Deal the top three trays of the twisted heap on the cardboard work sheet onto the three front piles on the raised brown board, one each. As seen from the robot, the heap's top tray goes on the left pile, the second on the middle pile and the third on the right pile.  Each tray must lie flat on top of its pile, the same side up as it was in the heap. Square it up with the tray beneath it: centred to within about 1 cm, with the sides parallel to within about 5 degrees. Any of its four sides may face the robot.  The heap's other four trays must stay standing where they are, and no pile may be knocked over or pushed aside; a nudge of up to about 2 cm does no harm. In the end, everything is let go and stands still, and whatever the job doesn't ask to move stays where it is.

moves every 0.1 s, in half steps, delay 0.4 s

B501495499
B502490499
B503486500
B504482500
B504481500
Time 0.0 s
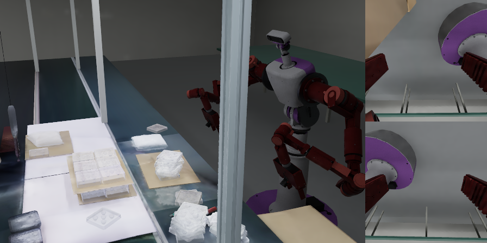C520 R558727814537592512465502594092e566687882 L631726624539591512469501595092e679693587 E500534

B504481500
B505481500
B505481500
B505481500
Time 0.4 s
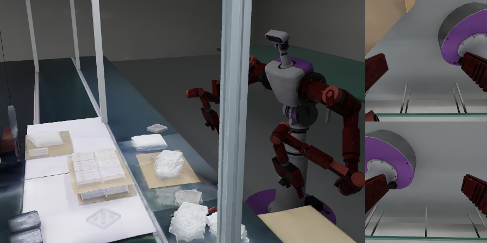C520 R557727817537592512465502594092e565687885 L629726627539591512469501595092e677693590 E500534

B505481500
B504481500
B504481500
B504481500
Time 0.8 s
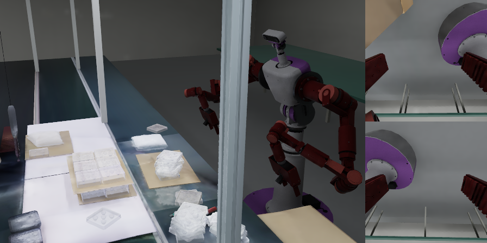C520 R554727821537592512465502594092e562687889 L626726631539591512469501595092e675693594 E500534

B505481500
B505481500
B505480500
B505480500
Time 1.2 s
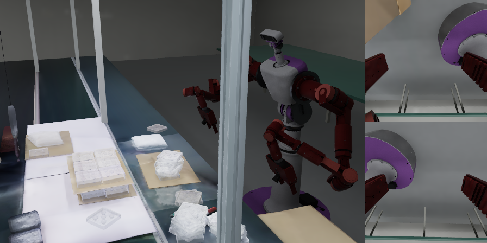C520 R551727825537592512465502594092e560687893 L624726636539591512469501595092e672693598 E500534

B505480500
B504481500
B504481500
B504481500
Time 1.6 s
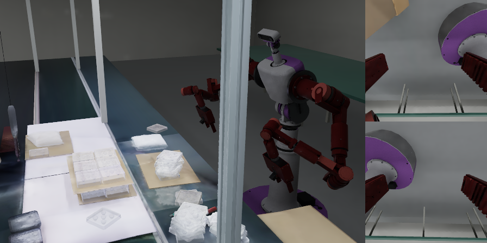C520 R549727830537592512465502594092e557687897 L621726640539591512469501595092e669693602 E500534

B505481500
B505481500
B505481500
B505481500
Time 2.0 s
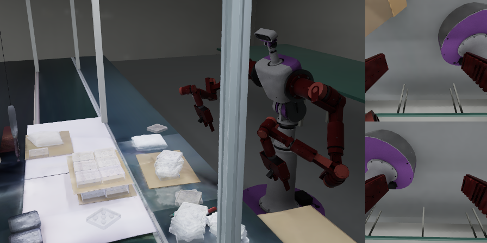C520 R546727834537592512465502594092e554687902 L619726644539591512469501595092e667693607 E500534

B505481500
B504481500
B504481500
B504481500
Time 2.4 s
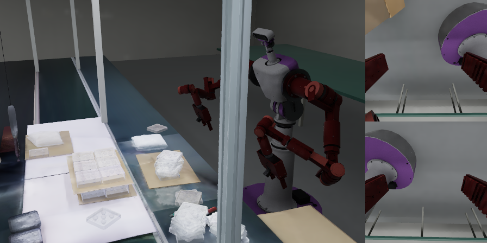C520 R543727838537592512465502594092e552687906 L616726648539591512469501595092e664693611 E500534

B505481500
B505480500
B505480500
B505480500
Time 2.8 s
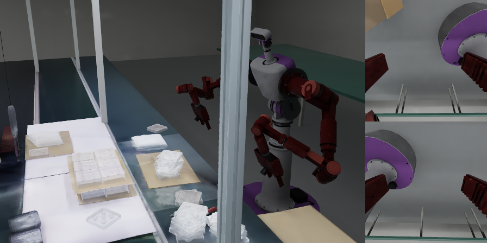C520 R541727842537592512465502594092e549687910 L613726653539591512469501595092e661693615 E500534

B504481500
B504481500
B504481500
B505481500
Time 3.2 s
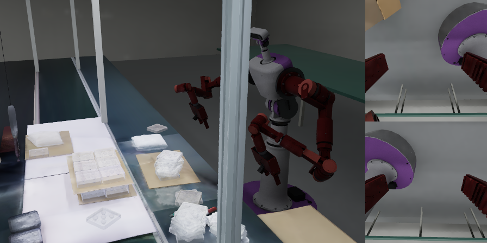C520 R538727847537592512465502594092e546687915 L611726657539591512469501595092e659693619 E500534

B505481500
B505481500
B505481500
B505481500
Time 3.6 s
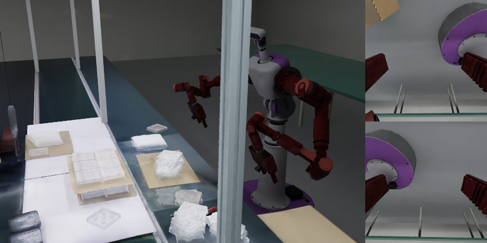C520 R536727851537592512465502594092e544687919 L608726661539591512469501595092e656693624 E500534

B505481500
B504481500
B504480500
B504480500
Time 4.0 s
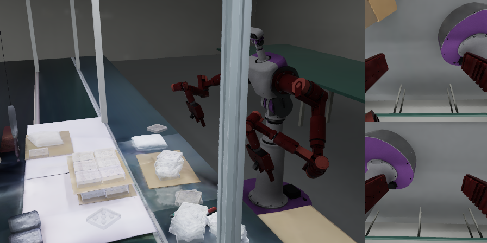C520 R533727856537592512465502594092e541687924 L605726666539591512469501595092e653693629 E500534

B504485500
B503490500
B502495500
hold
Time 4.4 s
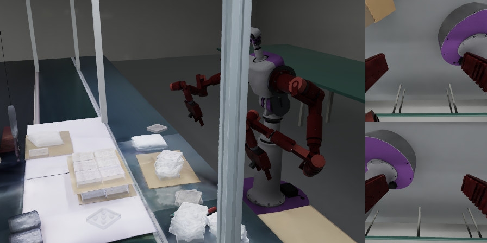C520 R530727860537592512465502594092e539687927 L603726670539591512469501595092e651693632 E500534

hold
hold
L484492496504496506500
L469482491509494510500
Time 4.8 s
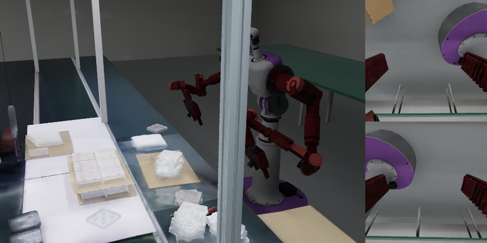C520 R529727861537592512465502594092e537687929 L601726672539591512469501595092e650692634 E500534

L442466483517488519495e502460460
L417452476524480528495e506450453
L407444468525478530493
L405442470527478531493
L400444470528478534493
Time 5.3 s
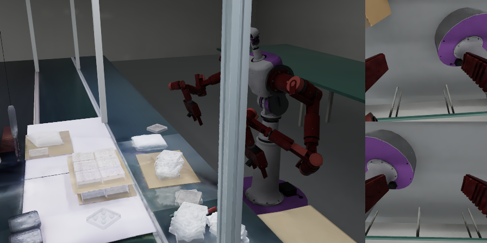C520 R529727862537592512465502594092e537687929 L594723671531593521464491593090e650691632 E500534

L398448469530476534493
L396458469530476534493
L394468470532476535493
L392474469532476535493
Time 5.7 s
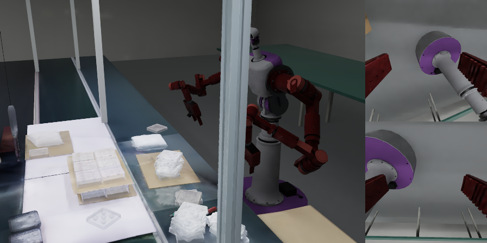C520 R529727862537592512465502594092e537687929 L573711663502590543455463581081e650686628 E500534

L391476467532476535493
L391476467534474536493
L390476468534474536493
L392476469534476536493
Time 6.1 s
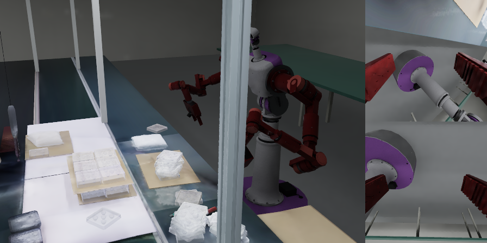C520 R529727862537592512465502594092e537687929 L547702655466571562458430558070e648691632 E500534

L391476467534476536493
L395476468532476535493
L400476470530478534493
L428484480522484523493
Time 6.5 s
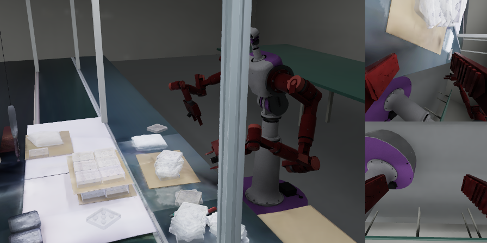C520 R529727862537592512465502594092e537687929 L526697649441545567470411534062e643698640 E500534

L455488490514490514493
L479492494508496507493
L494498500502498501493
L497500501500500500493
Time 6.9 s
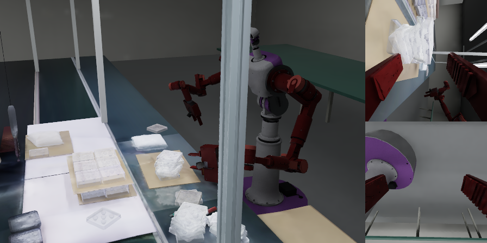C520 R529727862537592512465502594092e537687929 L506693643424516563488401510052e635703648 E500534

L500500500500500500493
L500500500500500500493
L500500500500500500494
hold
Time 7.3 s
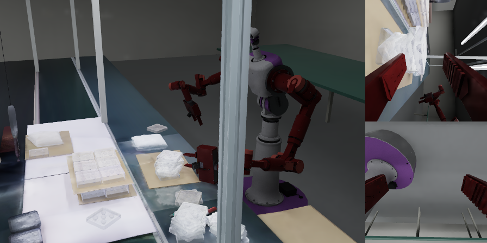C520 R529727862537592512465502594092e537687929 L503692642422510561492401506042e632704650 E500534

hold
hold
hold
L495502502
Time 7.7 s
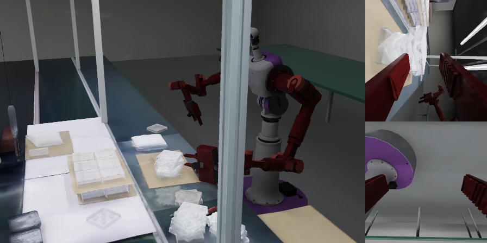C520 R529727862537592512465502594092e537687929 L503692642422511561492401507035e631704651 E500534

L490504505
L478510509
L468514512
L465514515
L462514516
L467510514
L474506514
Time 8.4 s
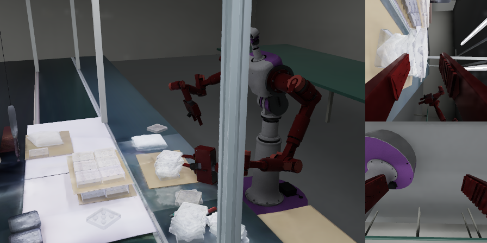C520 R529727862537592512465502594092e537687929 L499694643422511561492401507035e629704651 E500534

L480502514
L483500513
L488498509499500502495
L494494506499500502495
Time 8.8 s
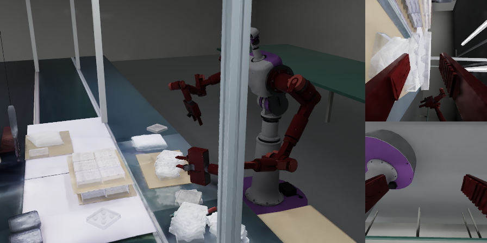C520 R529727862537592512465502594092e537687929 L492696646422511561492401506035e624703653 E500534

L497494503500500500493
L498494499500500500493
L501492498500500500493
L501490498500500500493
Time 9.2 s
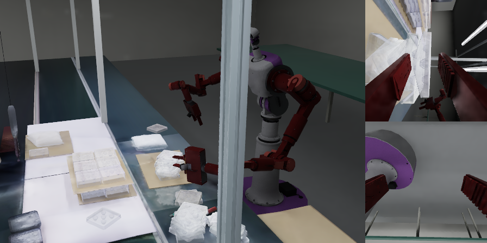C520 R529727862537592512465502594092e537687929 L489696648421510561492401507032e622703654 E500534

L503478499500500500493
L505468498500500500493
L506458496500500500493
L506448496500500500493
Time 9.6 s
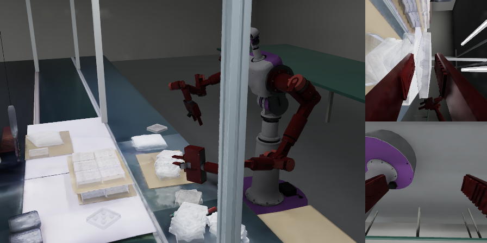C520 R529727862537592512465502594092e537687929 L489695648421510561492401507021e622703653 E500534

L504458495500500500495
L501472496500500500507
L501486498
L500496500
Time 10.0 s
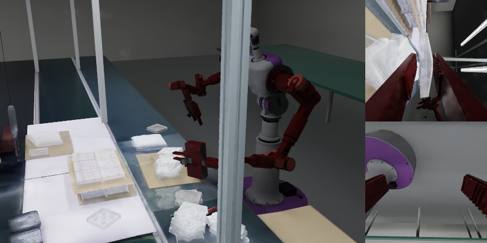C520 R529727862537592512465502594092e537687929 L490686648421511561492401507018e622702652 E500534

hold
hold
L486500493500494500500
L469498485500488500500
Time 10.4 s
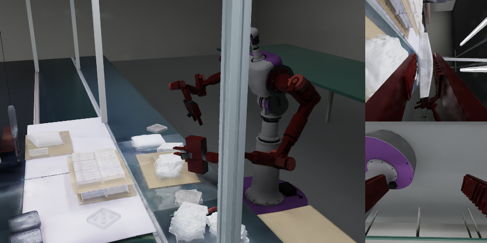C520 R529727862537592512465502594092e537687929 L490683647421511561492401507018e621701651 E500534

L441498470500478500500
L418500457500468500500
L405500452499462497500
L401500451499460497500
L401498451498460499500
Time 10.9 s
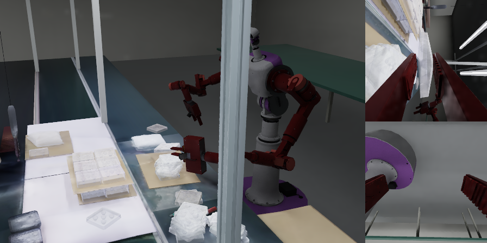C520 R529727862537592512465502594092e537687929 L484682643416510553491401506018e619700652 E500534

L401500451498462499500
L401498451498464499500
L402498454499464497500
L416504463498476499500
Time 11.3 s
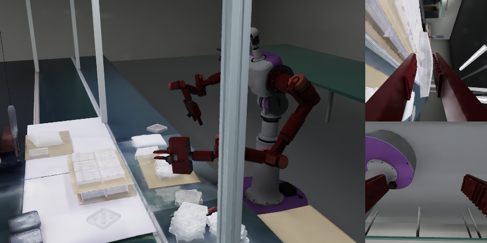C520 R529727862537592512465502594092e537687929 L462683632404512525488401503018e611698656 E500534

L429508472497486501500
L453508483500492500500
L471504492
L487502495
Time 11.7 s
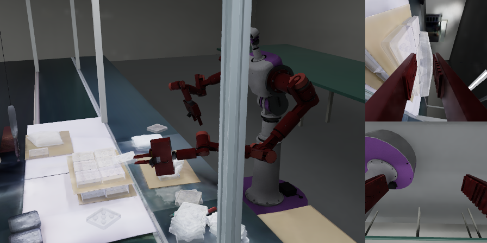C520 R529727862537592512465502594092e537687929 L442684622401514501486401501018e599693660 E500534

hold
hold
hold
hold
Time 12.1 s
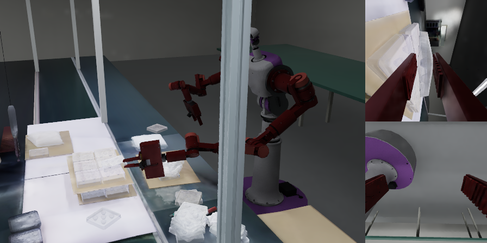C520 R529727862537592512465502594092e537687929 L435686619401514497486401500018e592688661 E500534

L497502501
L493502502
L490508503
L490514503
L496516501
L498516499501500498500
